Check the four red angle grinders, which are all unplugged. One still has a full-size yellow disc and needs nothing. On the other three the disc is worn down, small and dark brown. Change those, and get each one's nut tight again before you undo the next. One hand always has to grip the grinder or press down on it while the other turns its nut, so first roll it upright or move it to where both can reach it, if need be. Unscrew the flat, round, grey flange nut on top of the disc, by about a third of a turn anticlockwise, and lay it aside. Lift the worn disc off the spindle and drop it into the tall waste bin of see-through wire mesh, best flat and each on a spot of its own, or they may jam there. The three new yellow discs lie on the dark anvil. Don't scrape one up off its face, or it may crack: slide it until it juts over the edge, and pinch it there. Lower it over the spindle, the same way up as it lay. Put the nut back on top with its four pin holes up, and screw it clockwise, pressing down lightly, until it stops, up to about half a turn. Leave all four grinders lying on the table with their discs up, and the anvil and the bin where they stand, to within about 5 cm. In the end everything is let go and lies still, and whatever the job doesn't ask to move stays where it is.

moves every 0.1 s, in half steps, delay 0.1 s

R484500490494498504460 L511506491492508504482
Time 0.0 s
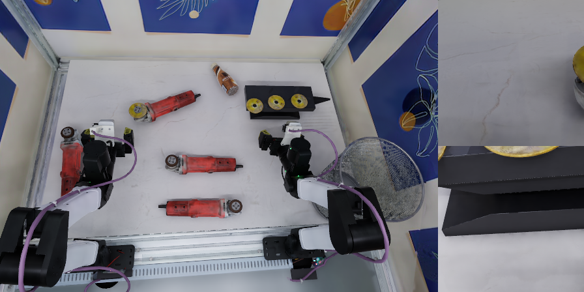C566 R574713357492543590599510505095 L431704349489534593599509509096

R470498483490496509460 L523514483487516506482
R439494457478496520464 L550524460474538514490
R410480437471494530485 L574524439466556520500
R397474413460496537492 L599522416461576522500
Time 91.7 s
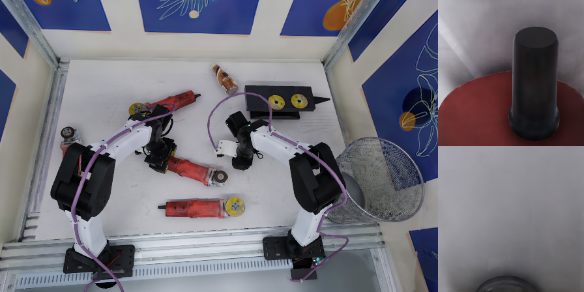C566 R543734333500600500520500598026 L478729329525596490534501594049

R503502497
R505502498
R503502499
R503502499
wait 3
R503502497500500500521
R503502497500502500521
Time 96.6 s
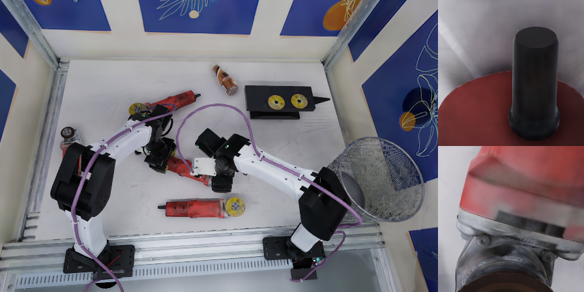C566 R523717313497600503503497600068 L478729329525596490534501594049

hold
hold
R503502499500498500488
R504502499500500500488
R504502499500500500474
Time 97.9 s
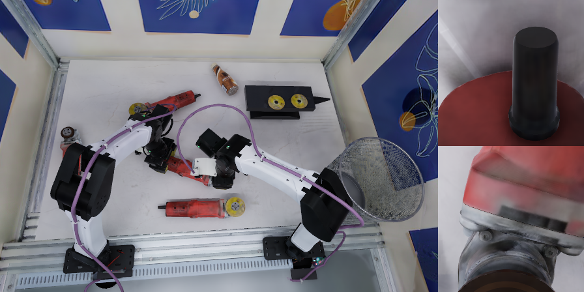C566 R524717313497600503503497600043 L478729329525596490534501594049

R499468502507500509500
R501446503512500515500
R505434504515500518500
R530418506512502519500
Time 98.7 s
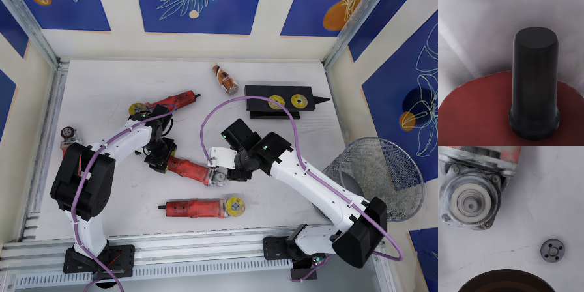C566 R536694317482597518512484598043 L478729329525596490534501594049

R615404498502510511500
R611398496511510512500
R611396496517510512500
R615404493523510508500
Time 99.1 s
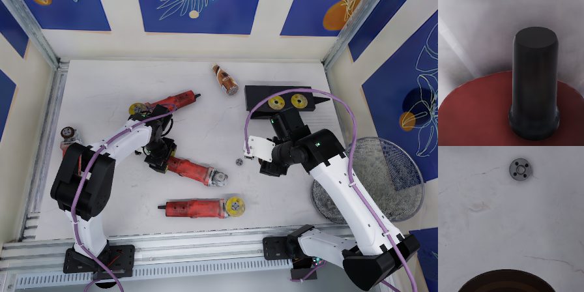C566 R558680318481595526525479594043 L478729329525596490534501594049

R615408491527512503500
R616412489528514497500
R616414489530516492500
R618422488527520484500
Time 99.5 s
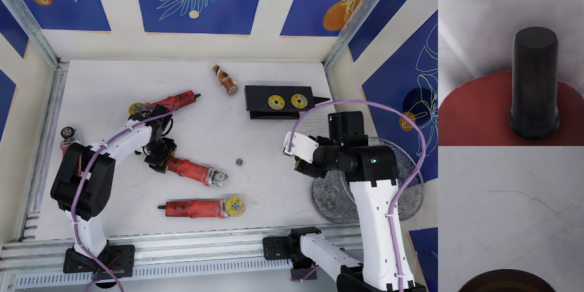C566 R578668316488591540537467587043 L478729329525596490534501594049

R622428485524524479500
R627438483517526476500
R634446481511530474500
R636458475502532477500
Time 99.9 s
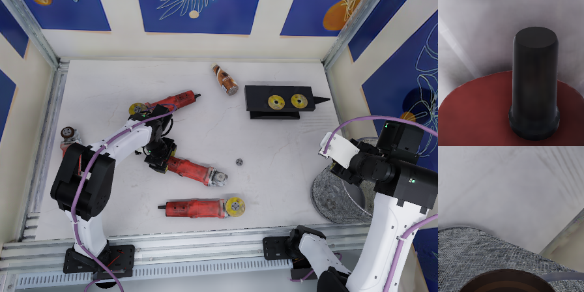C566 R603658310511586550551452571043 L478729329525596490534501594049

R639472472495534479500
R641490464486536487500
R645508459479536495500
R631528459473532503500
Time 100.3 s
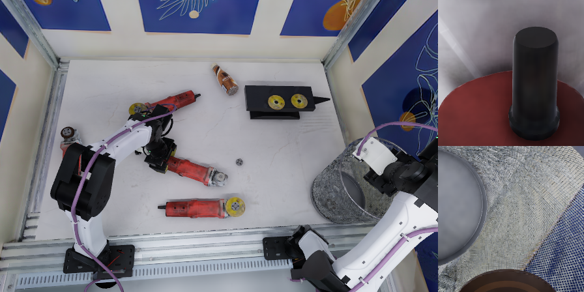C566 R625656302528587540564451559043 L478729329525596490534501594049

R614540459473526510500
R574560471473516516500
R546570482474508521500
R523588493472502526500
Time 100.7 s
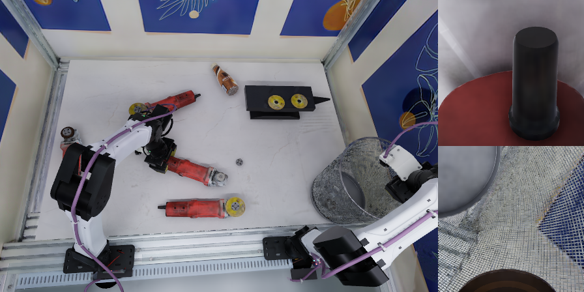C566 R638663296527593525575464556043 L478729329525596490534501594049

R512610496470500532500
R506628496472500531500
R505632498477500524500
R506630500481498517500
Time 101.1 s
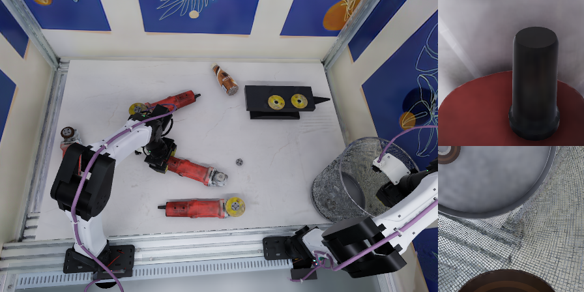C566 R638679293511599511580485559043 L478729329525596490534501594049

R511626506485498512500
R515602512491498507500
R517578512494498504500
R520544515
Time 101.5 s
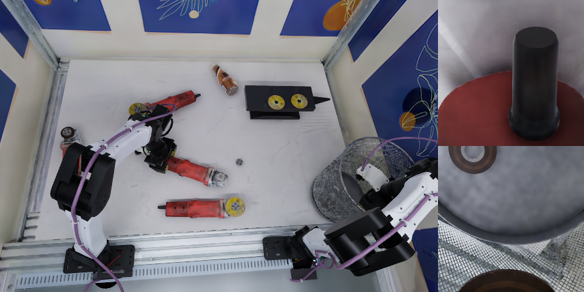C566 R636698291503600502580497560043 L478729329525596490534501594049

R516526514
R513518511
R507518509
R504518508496500505500
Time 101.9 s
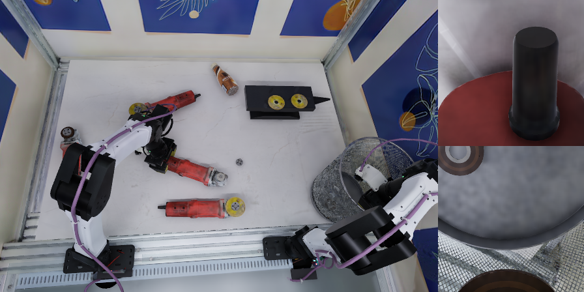C566 R638700292504600503580495560043 L478729329525596490534501594049

R502514505
R501508503
hold
hold
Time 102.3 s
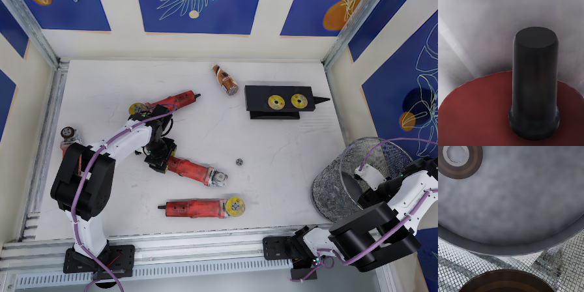C566 R638701293503600502580497560043 L478729329525596490534501594049

hold
R500500500500502500518
R500500500500502500518
R501482503503502499512
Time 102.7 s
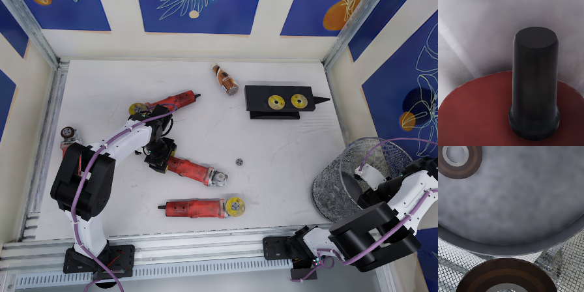C566 R638701293503600501580497560059 L478729329525596490534501594049

R503466503503502497500
R508424507509500493500
R509382510513500488500
R507352509519500481500
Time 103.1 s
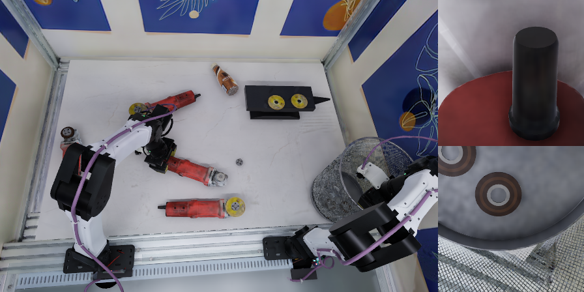C566 R640697294505600503580494560060 L478729329525596490534501594049

R497344503522498480500
R484344499528498476500
R477340500534498469500
R459356526541498472500
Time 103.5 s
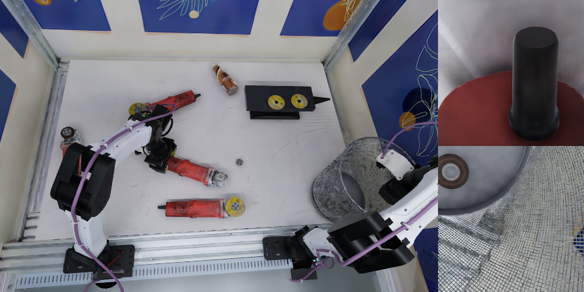C566 R644672297522596515577474558060 L478729329525596490534501594049

R446370551544498477500
R424402590546500495525
R409424617548504508525
R398448628546510520513
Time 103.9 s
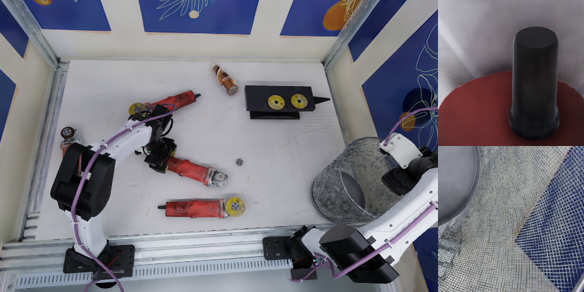C566 R634658308528590532573458554084 L478729329525596490534501594049

R398462630543516528500
R405478634539522535500
R409492640536526538500
R411508641529530540500
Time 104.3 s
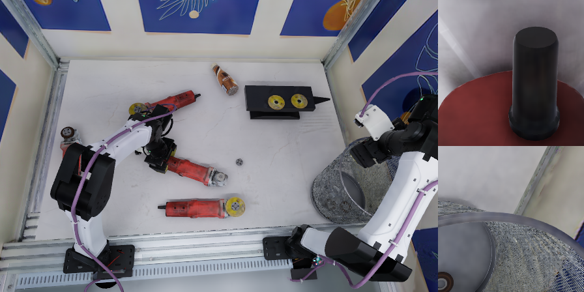C566 R616658327515590541580464548084 L478729329525596490534501594049

R409518640526532541500
R413534635518534538500
R415548634515536537500
R417566628509536535500
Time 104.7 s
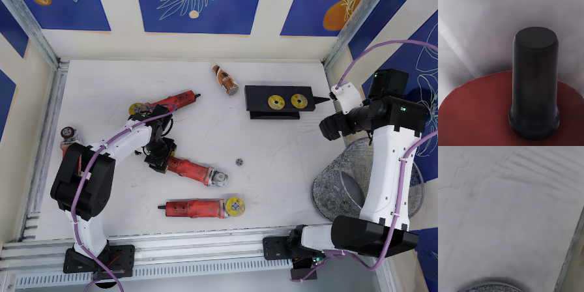C566 R600666346504590543590478538084 L478729329525596490534501594049

R421576625508538532500
R426584622507540528500
R428588621507540523500
R437590616508540520500
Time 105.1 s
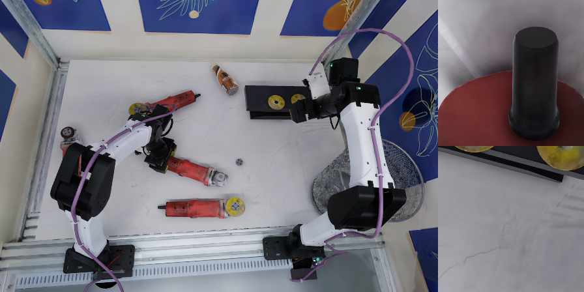C566 R586683362497592538597493524084 L478729329525596490534501594049

R445592610507540515500
R462568591511534512500
R474548574512528508500
R490512554515520505500
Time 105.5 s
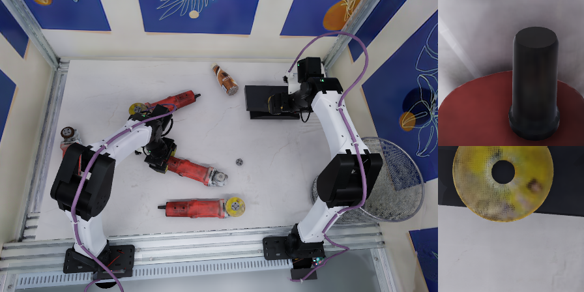C566 R577699373497594534600500510084 L478729329525596490534501594049

R499492540515514501500
R502486530513508500500
R502486526511504500500
R502486526511502500500
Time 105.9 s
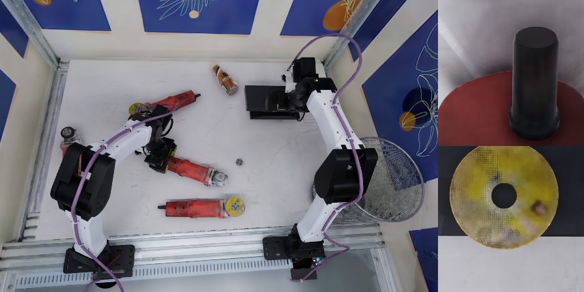C566 R577700375498593536600501504084 L478729329525596490534501594049

R502486526511502500500
R500486523511500500500
R500486519509500499500
R500488513506500500500
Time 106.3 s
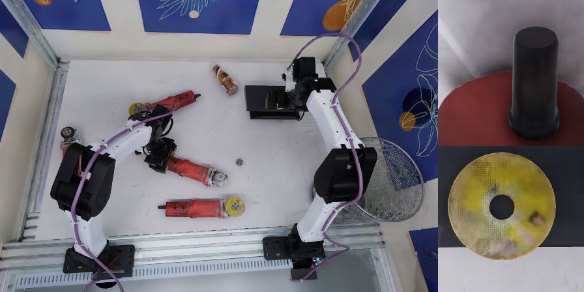C566 R577699377498592539600500504084 L478729329525596490534501594049

R499490508
R499496502
hold
R499504497
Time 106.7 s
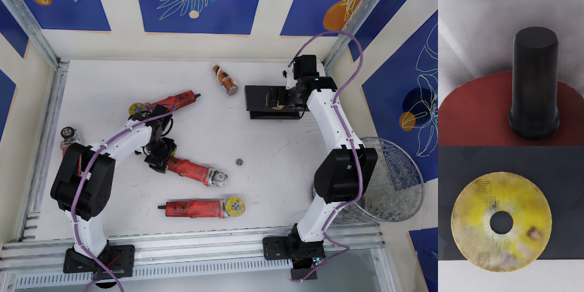C566 R577698378498591541600500504084 L478729329525596490534501594049

R501504498
R501504498
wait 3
R498506506
R498510512496500501500
R496522530492500499500
R493530540485500499500
R493542532481500500500
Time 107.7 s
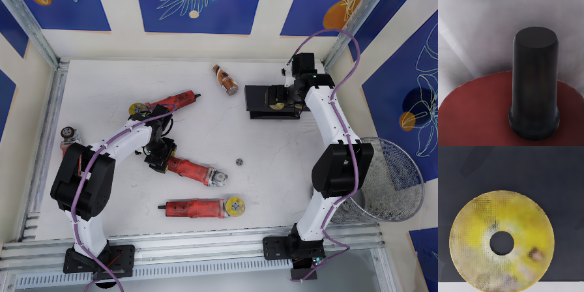C566 R577700383499591540600500504084 L478729329525596490534501594049

R495552515477500498500
R496550492477500498500
R498544482479500499500
R497532478483500500500
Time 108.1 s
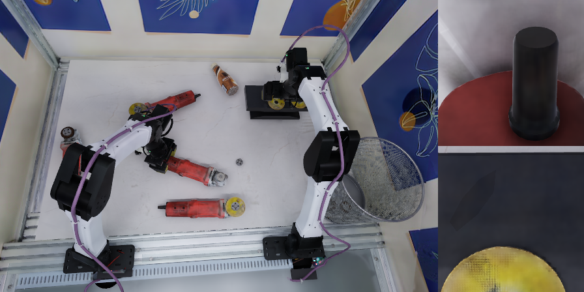C566 R576707389499594534600500504084 L478729329525596490534501594049

R498524482487500500500
R499516485491500501500
R498512487492500499500
R498510487494500500500
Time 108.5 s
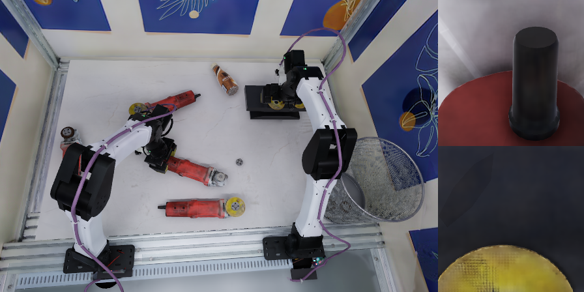C566 R576710388499595531600500504084 L478729329525596490534501594049

R498510487494500500500
R498510487494500500500
R498510487494500500500
R498510487494500500500
R498510487494500500500
R498510487494500500500
R500510487494500500500
R500508487494500500500
R500508489
R499508491
R499508491
R499508491
R501508492
R501508492
R501508492
R501508492
R501506492
R501506492
R501506492
R501504492
R501502492
R500502494496500501474
R500502494496500501474
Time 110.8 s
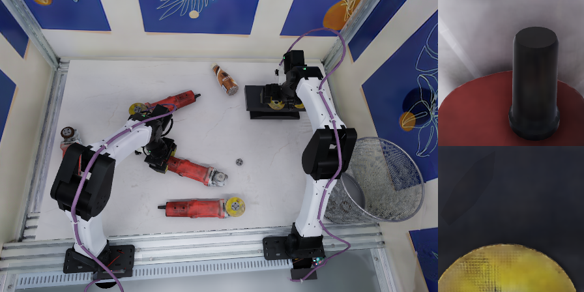C566 R576711387499596529600500503073 L478729329525596490534501594049

R499502496498500499486
R500502500500500500495
R500502500500500500495
R500502500500500500495
R500500489500500500505
R500500481
R500500481
